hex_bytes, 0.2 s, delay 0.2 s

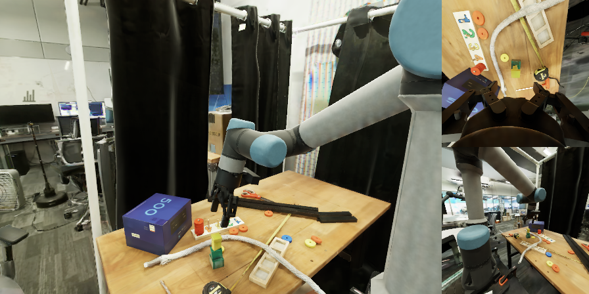R -13 372 588, -25 96 -10, 35 0 -94, 85. Camera 541, 0 25 97, 100 2 0

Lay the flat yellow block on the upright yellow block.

done
